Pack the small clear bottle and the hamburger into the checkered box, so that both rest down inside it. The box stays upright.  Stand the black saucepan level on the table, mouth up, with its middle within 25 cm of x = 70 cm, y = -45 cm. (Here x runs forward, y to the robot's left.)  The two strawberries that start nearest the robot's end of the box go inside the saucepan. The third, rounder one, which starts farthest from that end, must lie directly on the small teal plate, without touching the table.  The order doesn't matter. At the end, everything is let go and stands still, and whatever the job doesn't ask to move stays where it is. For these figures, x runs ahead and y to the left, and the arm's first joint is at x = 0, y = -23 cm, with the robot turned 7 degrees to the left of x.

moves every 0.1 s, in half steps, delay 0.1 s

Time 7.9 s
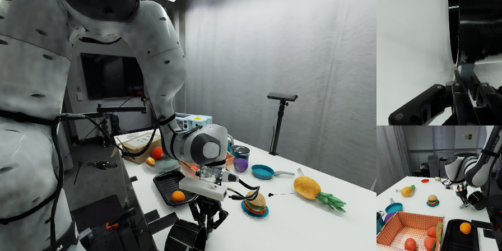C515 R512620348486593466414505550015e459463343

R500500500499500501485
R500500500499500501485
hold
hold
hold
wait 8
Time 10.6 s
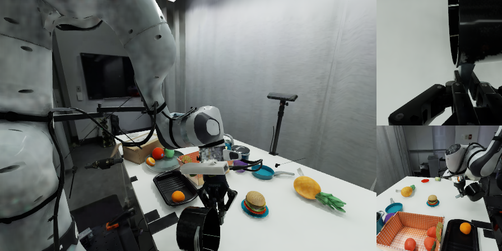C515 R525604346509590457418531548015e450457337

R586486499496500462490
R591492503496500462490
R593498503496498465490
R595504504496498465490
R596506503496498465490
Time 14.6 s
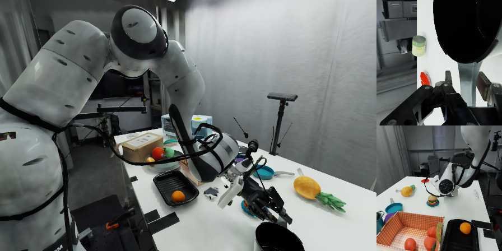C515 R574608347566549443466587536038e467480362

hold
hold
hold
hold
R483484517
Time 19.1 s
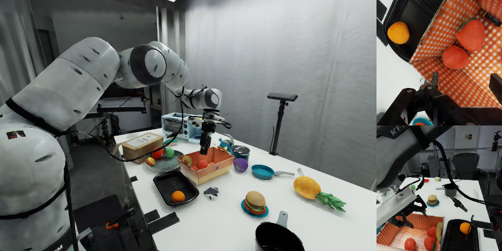C515 R518593436477589461530545584070e461491377

R510500504501506501500
R510500504
R510500504
R510500501
R508500500
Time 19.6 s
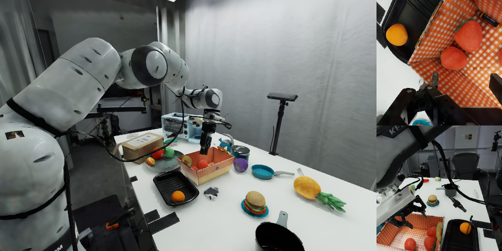C515 R518593436476589462531544584070e462491376

hold
hold
hold
hold
hold
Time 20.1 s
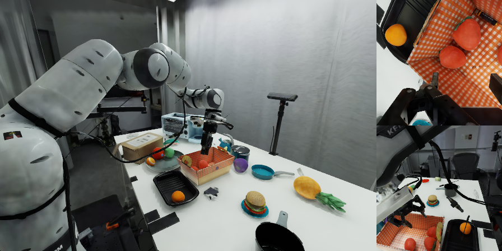C515 R519594437475589462532545584070e464493376

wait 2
R493526484494506494500
R487552473489514492500
R487550473490512493500
R489566469493510490500
R490570467496508490500
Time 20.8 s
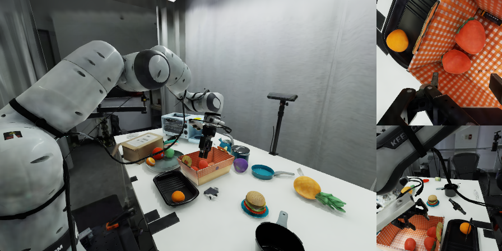C515 R516600434473587459538548579069e464493377

R490564467496506490500
R490560467497502492500
R492552472500500492500
R494544475501498493500
R494536477501498493500
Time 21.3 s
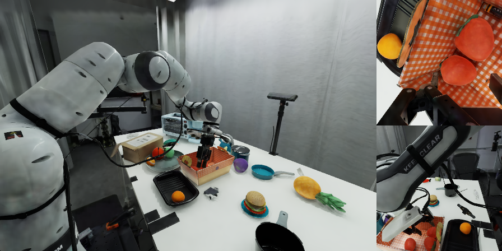C515 R514610429473587458541550577069e464494377

R497530480503498494500
R500524483503498494500
R500518486503498494500
R500518486503498494500
R500518486503498494500
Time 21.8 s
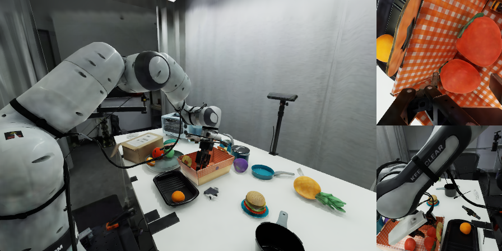C515 R513615427473587458541550576069e464494377

R500520486503498494500
R501516487503498494500
R501512490503498494489
R503508492503498494489
R504506493503498494493
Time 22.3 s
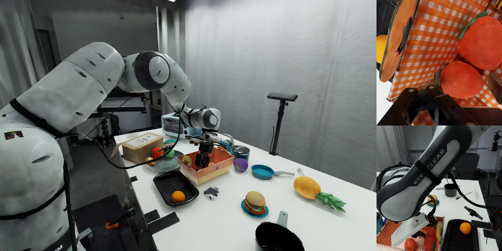C515 R512617426473587458541550576058e463494377

R504504493503498494500
R504504493503498494500
R501502493503498494500
R500496494
R499494496
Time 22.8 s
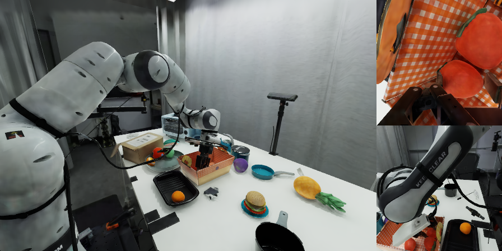C515 R513618426475588459542548577059e463493377

R499492499
R499494499
R500496500499498501460
R500500500499498501460
R500502500499498501460
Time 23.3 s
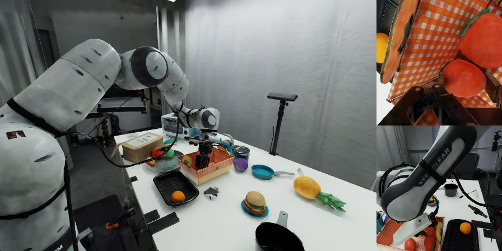C515 R512617425476588459542547577046e462492377

R500502500499498501460
R500502500499498501460
R500502500499498501460
hold
hold
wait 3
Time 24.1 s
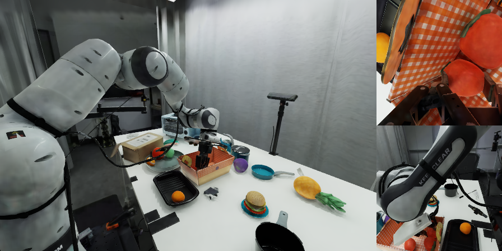C515 R512617425476588459542547578046e462492377

hold
hold
hold
hold
hold
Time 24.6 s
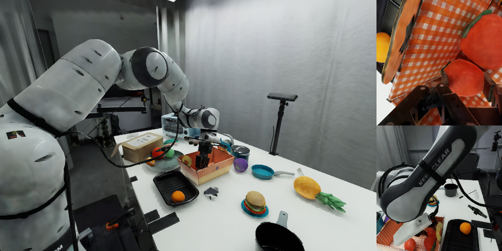C515 R512617425476588459541548578046e462492377

hold
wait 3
R506484506
R510470513
R516446524
R520428534
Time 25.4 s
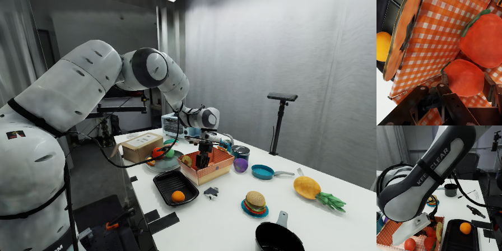C515 R513615426476588458541548577046e462492377

R523418540
R524412541
R525412534503502497490
R527412530506502494490
R534420503506502492490
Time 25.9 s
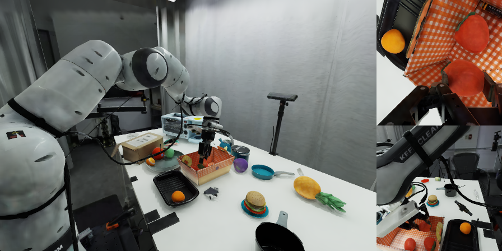C515 R518600433477588459541547578046e462491377

R538424476507502490490
R535438445507502490490
R530452422507500490490
R525466409508500489490
R521478405511500489490
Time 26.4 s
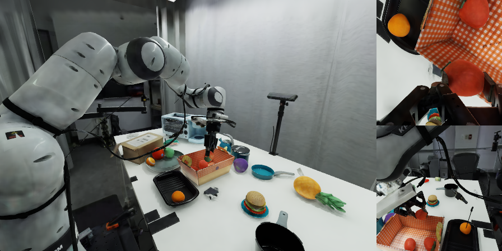C515 R526590426482590460545543578046e461485372

R517482401511500489490
R514484401514500489490
R514486401514498489490
R513488402514498489490
R511488404513498487490
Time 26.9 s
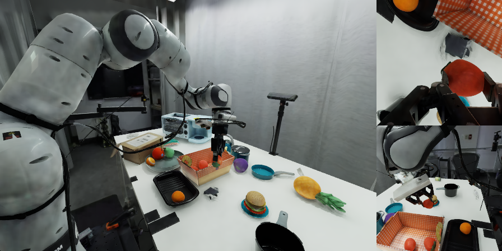C515 R533589410488592464547538580046e459475364

R511490404513500487490
R511490407514500486490
R511492407516500487490
R513492405516498487490
R514492407516498487490
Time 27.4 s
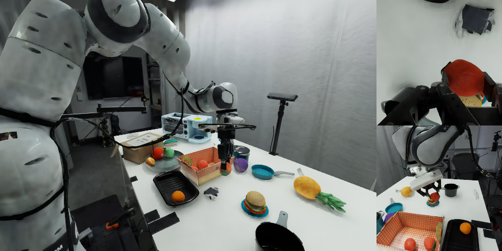C515 R539589393494594467550531581046e456468355

R513492408514498486490
R513494411514498486490
R513496411514498486490
R514496412516500487490
R514496412516500487490
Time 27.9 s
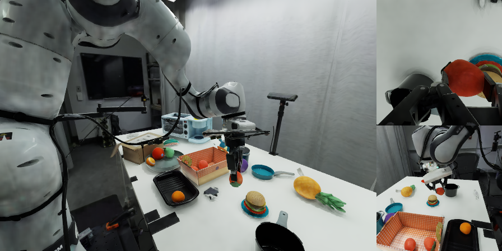C515 R545590376501596471551525582046e455463348

R514496412514498486490
R516498414514498486490
R514500415514498486490
R516500414516498484490
R517500412516500484490
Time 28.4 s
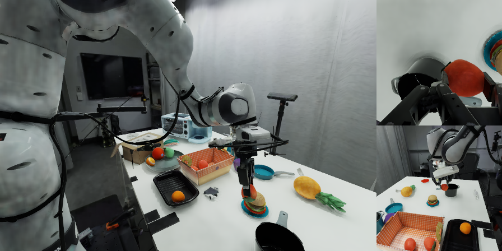C515 R551592359507597475552518584046e455461342

R516502411516500484490
R516502414514498486490
R514502421514498486490
R506498446511498489490
R504496456511500489490
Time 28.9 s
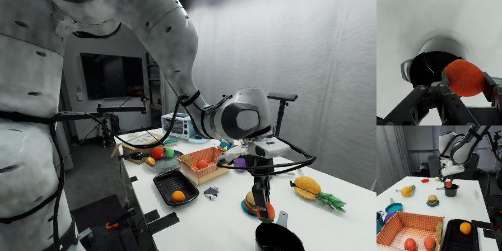C515 R557595343514597479553511584046e456460337

R503496466511500489490
R503496469511500489490
R503496469510500490490
R500496472511500492490
R500496477510500493490
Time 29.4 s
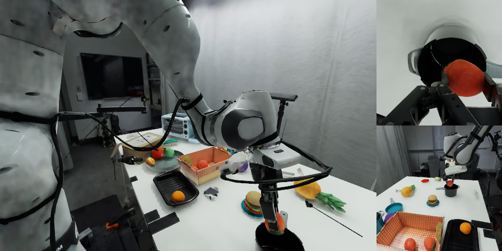C515 R559596337517597481552508585046e457460335

R499496482510502493490
R499496484510502493490
R500498486510502493490
R500498486510502493490
R499498490510502493490
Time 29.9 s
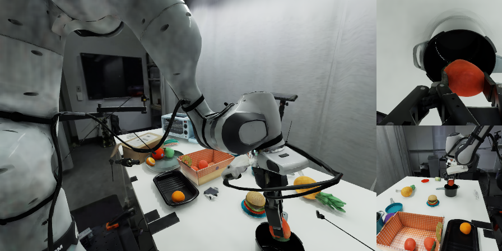C515 R560596333518597482552507585046e457460334

R497498494510502493490
R496498499508504494490
R496496501508504494490
R496496501508504494490
R496496501508504494490
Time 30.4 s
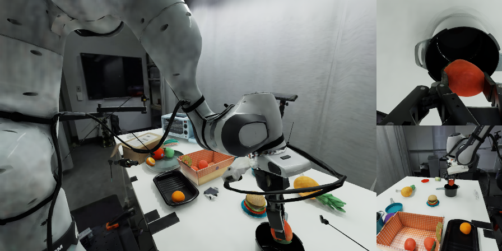C515 R560596332519597482552505585046e457460334

R494496500507502496490
R494494500
R494494500
R496492501
R496494501
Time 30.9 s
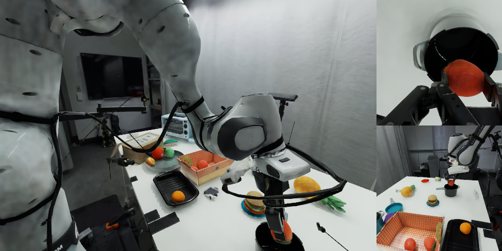C515 R560596332521597485553502585046e457460333

R497496500
hold
hold
hold
hold
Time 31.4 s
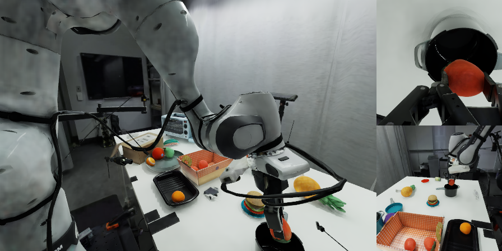C515 R559595332521597485553501585046e457460333

hold
R510528496499502499490
R517550492497504497490
R521558490497506497490
R521566490
R524562493
R527554496
R528548497
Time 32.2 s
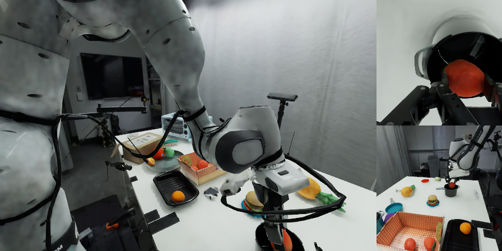C515 R560604330522596484554501584046e462463335

R528540500
R525536500
R524528501
R523526503
R523526503
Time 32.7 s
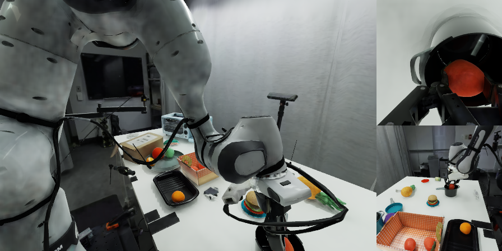C515 R561608329522596484555501583046e466466337

R521530501
R521528501
R520524503
R518518504
R518514504
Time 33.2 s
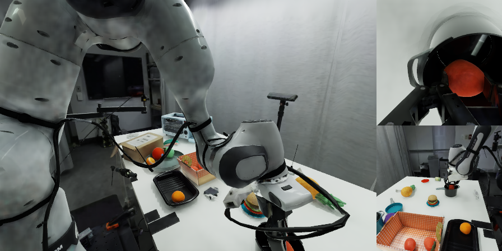C515 R562611329522596484555502583046e468468337

R516512504
R514512503499498499514
R510510501500498500512
R506506500500500500512
R503502500500500500506
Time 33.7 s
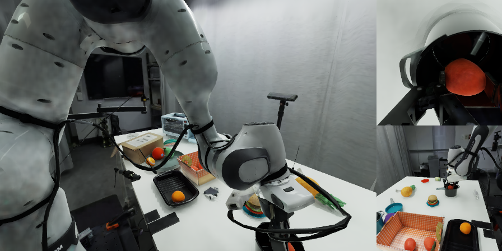C515 R564613329522596484555502584058e469469338

hold
hold
R496498501
R496498501
R496498501
R496498501
R496498501
R496498501
R496498501
R496498501
R496498501
R496498501
R496498501
R497498500
R497496500
R497496500
R499496499
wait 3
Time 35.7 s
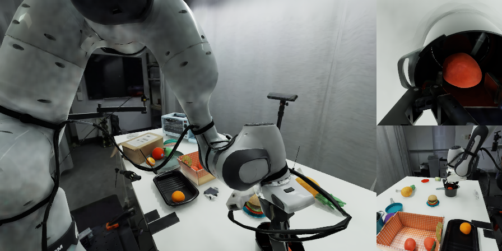C515 R564612330522596484555501584058e469469338

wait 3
R494472503
R486444508
R477422520501496501500
R465410530500494506500
R453418544500488508500
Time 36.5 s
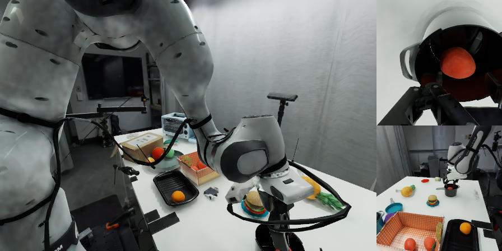C515 R563604332524596485554500584058e464465337

R446430554500482511500
R443454565499478513500
R445474572499476513500
R445488578499474513500
R448494581497474514500
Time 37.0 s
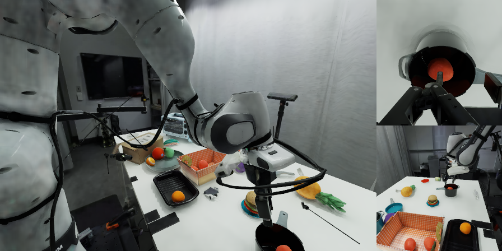C515 R555595345521597489543501590058e454459334

R451496581497474514500
R453496581499476513500
R455494579499476513500
R453496581500476514500
R452496582500476514500
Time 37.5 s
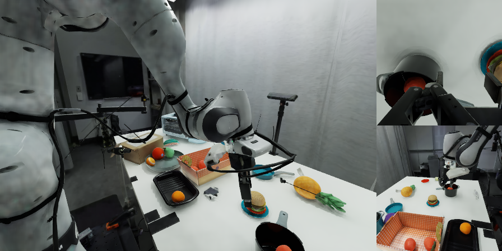C515 R546595361516598492527503596058e451458336

R453494583500476514500
R455494585500476514500
R456494586501478516500
R459494586501478516505
R462494589500478514505
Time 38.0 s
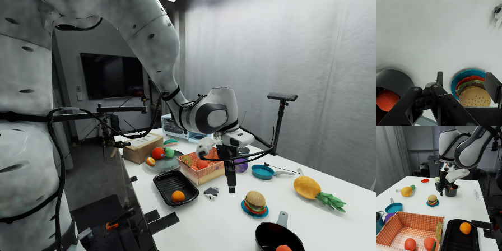C515 R537595377511599495511504599060e448457338

R463494588500476514500
R463496591500476514500
R463498591500476514500
R465502592500478514500
R465504592500478514500
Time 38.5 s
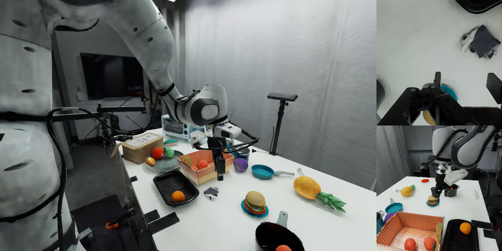C515 R528593393506600497495503600063e447457341

R466508593499478516500
R467510595499476516500
R469512596499476516500
R467512598500476517500
R466512599500478517500
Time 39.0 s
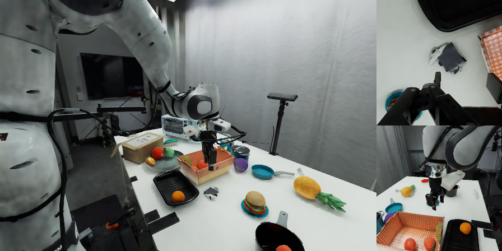C515 R520593409500600498479501598063e447459345

R480512574499484513500
R479512575499484513500
R476512578500482514500
R470512583500482514500
R477512571499486513500
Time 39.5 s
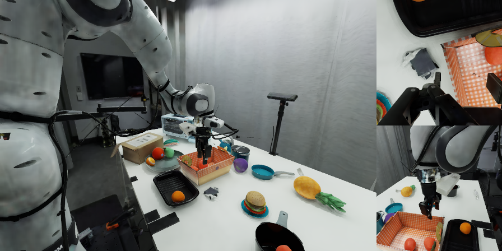C515 R514592422495600499467499594063e449461350

R480512565499488513504
R484512558500488511500
R486512554500490511500
R486512548500490511500
R487512544499492510500
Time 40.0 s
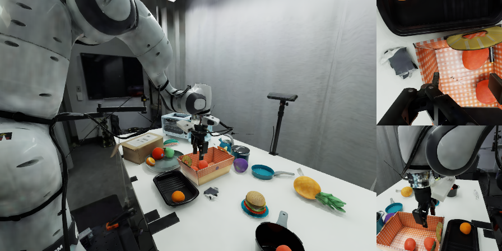C515 R510593430492600499459498591067e450464354

R490510538499494510500
R490510535499496510500
R492510534499496510500
R492510534499496510500
R492512531497496508500
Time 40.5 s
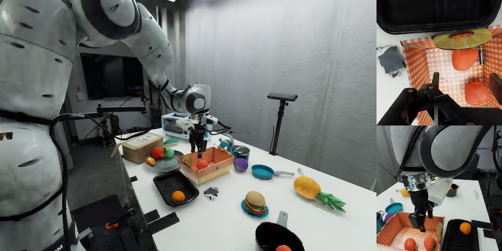C515 R508592434490600498456497590067e451465355

R493512527499498507500
R496512521499500507500
R499512516499500507500
R500510514499500507500
R500510514499500507500
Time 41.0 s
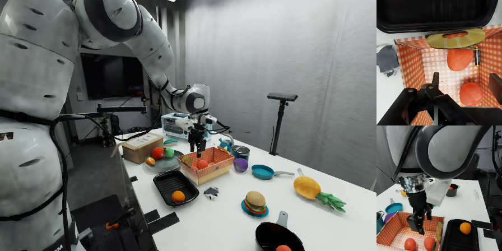C515 R508593436490599498454497589067e451466357

R500510514499500507500
R501510513499502507500
R501508510
R501504504
hold
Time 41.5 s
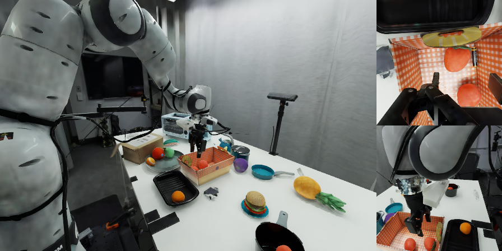C515 R508594438487599497455496589067e452467358

hold
R500496497
R499498496
R499498496
R497498497
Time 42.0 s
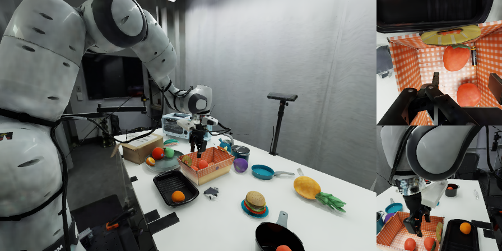C515 R508594438486599498455496589067e453468359

R497498497
R497498497
R497498497
R499498496
R492528494
R487556493
R484580493
R492570500
R496572504
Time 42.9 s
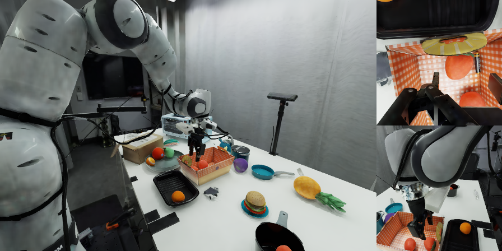C515 R505601436485599496455497589067e454469360

R497566508
R499562510
R499556510
R500550511
R503542511
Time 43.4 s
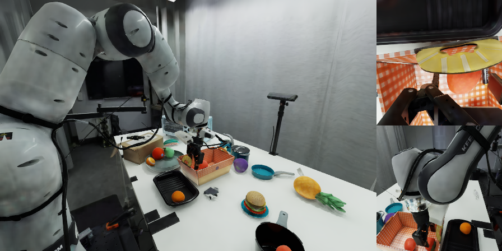C515 R504611435484599496455497589067e457473363

R503536511
R503530511
R503528511
R503528511
R503530511
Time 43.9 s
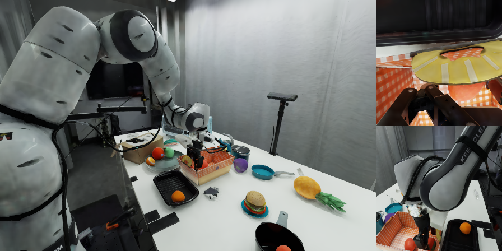C515 R503614435484599496456497589067e458475364

R503528511
R503524511504500496489
R503518511504500496489
R503514511504500496493
R504512510
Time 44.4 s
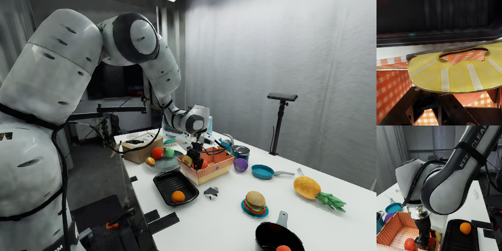C515 R503616435484599496456496590056e458476365

R504512510
R501512507
R500508506
R500504503
hold
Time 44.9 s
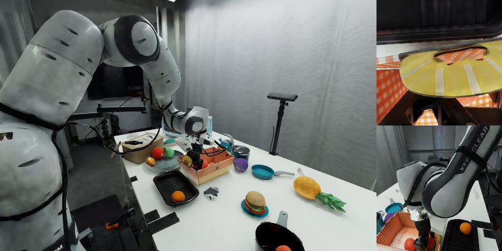C515 R503618437486599498455495589057e459476365

R503498497
R503498497500500500460
R503498497500500500460
R501498499500500500460
R501498499500500500460
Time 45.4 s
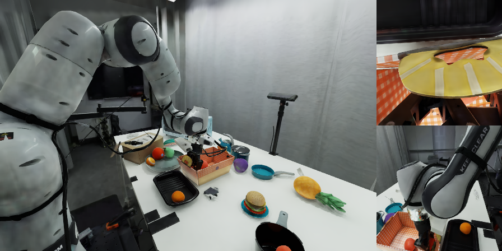C515 R504618437486599498456495589044e458476366

R500498500500500500460
R500498500500500500460
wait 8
R501480499
R504462499
R507436499
R506416497
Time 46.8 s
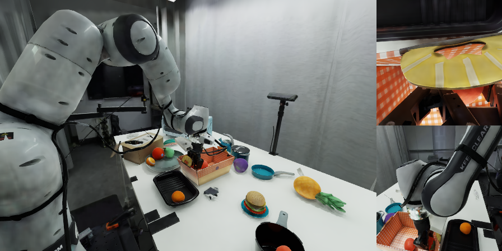C515 R505615438487599499456495589044e457474364

R504404493
R504398490496498504490
R510402482497490503490
R516406473497482503490
R523422452497476503490
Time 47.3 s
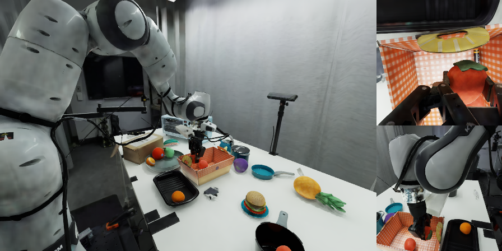C515 R507598437488599500452495588044e453468359

R531436435497472503490
R538456417499470501490
R538472402499470501490
R537484395499470501490
R533488394497470500490
